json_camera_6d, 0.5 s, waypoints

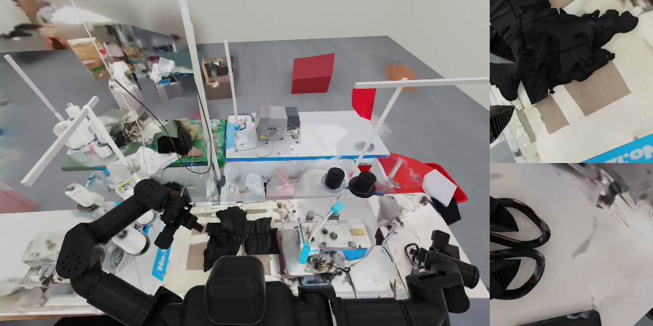R 842 442 1006, 35 23 91, 86 29 -41, 30. L -217 280 912, 13 50 85, -88 -35 34, 47. Camera 1123, -3 -66 -75
{"right": {"position": [0.842, 0.442, 1.006], "rotation": [0.363, -0.926, 0.101, 0.865, 0.295, -0.406], "gripper": 0.030}, "left": {"position": [-0.217, 0.280, 0.912], "rotation": [-0.466, 0.791, -0.396, -0.875, -0.347, 0.337], "gripper": 0.047}}

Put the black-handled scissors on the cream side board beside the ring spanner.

{"right": {"position": [0.842, 0.448, 1.011], "rotation": [0.364, -0.926, 0.103, 0.864, 0.294, -0.409], "gripper": 0.000}, "left": {"position": [-0.218, 0.280, 0.912], "rotation": [-0.466, 0.792, -0.396, -0.875, -0.347, 0.336], "gripper": 0.048}}
